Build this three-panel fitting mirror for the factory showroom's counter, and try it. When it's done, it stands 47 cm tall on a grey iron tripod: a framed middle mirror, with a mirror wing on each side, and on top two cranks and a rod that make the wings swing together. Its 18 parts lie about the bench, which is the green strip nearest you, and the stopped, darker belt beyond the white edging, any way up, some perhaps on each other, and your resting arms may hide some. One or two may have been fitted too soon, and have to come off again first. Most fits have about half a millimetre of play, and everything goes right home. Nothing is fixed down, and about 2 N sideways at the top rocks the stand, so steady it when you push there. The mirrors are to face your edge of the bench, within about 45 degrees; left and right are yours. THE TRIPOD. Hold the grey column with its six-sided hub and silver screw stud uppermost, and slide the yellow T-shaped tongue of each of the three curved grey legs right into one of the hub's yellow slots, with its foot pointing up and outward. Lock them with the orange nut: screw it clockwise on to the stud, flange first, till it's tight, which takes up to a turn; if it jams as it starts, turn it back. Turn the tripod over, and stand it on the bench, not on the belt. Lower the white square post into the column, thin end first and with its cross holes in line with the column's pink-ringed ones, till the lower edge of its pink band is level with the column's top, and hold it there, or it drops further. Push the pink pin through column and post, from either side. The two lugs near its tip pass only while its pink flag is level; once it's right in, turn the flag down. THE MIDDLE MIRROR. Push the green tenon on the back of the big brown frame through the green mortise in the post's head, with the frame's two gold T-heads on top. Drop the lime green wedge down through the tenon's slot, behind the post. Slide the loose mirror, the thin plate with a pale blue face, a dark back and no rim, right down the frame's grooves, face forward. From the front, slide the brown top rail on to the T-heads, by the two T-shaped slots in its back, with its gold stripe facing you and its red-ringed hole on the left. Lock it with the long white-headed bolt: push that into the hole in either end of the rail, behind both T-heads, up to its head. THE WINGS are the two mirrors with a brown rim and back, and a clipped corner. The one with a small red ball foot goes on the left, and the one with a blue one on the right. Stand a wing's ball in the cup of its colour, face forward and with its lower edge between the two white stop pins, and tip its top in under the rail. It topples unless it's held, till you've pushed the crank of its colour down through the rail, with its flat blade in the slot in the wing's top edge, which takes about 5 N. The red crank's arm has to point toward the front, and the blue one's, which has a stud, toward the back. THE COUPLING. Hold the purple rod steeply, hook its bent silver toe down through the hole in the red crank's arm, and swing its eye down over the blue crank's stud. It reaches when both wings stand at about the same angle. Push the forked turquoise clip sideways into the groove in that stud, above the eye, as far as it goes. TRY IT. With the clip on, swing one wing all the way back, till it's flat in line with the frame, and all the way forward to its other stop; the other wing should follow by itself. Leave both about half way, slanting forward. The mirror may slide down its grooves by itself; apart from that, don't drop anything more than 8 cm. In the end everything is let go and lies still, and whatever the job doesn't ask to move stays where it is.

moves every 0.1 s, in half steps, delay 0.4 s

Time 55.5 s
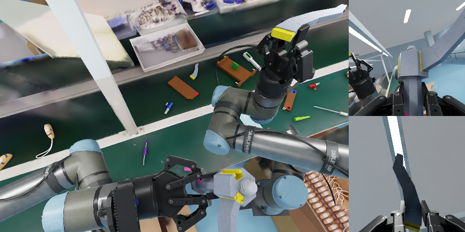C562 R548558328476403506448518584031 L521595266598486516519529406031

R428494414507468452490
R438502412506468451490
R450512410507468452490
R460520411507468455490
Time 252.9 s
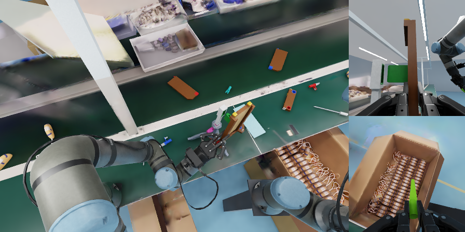C562 R703702320522592466430491430017 L550686329573459555560500420018

R347456656508470534490
R312444647504468536490
R265428639502464543490
R287432625501468539490
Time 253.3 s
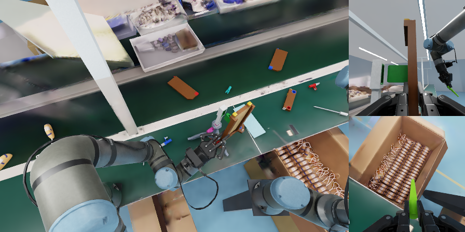C562 R680695351508597476447483417017 L550686329573459555560500420018

R281430590498470538490
R269422570495470538490
R292430560498472534490
R323438532494476529490
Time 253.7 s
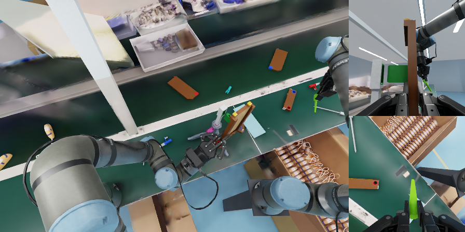C562 R641683377487597478471475408017 L550686329573459555560500420018

R352446514495480524490
R346442516495480524490
R431476503497492510490
R484494502
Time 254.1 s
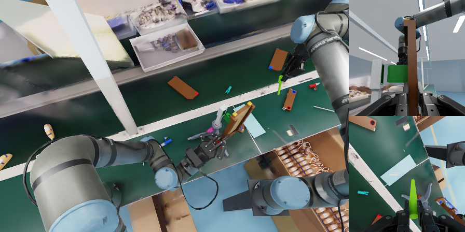C562 R610672386474592473490469405017 L550686329573459555560500420018

hold
hold
hold
R474494492501492502490
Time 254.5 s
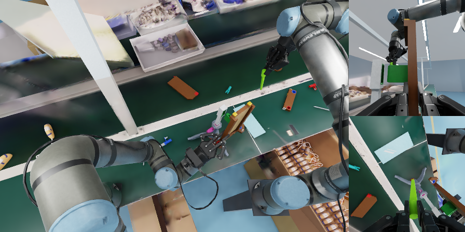C562 R591665388467589468501467406017 L550686329573459555560500420018

R409476470508472507490
R327454433515448514490
R277436391519430519490
R275432362518424521490
R315438358514430519490
R379458392509450516490
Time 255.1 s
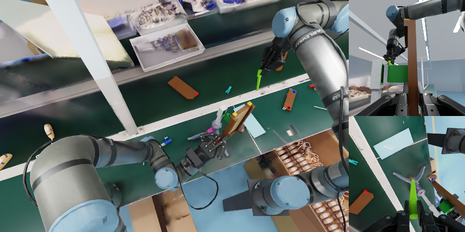C562 R577661383469589467516470406017 L550686329573459555560500420018

R446480446505476506490
R487496485501494502490
hold
hold
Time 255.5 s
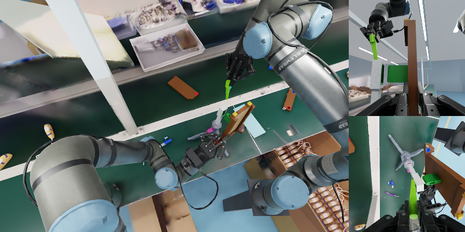C562 R542650360473589463557483420017 L550686329573459555560500420018

hold
L498500501500502497490
L498500504500504497490
L496502508
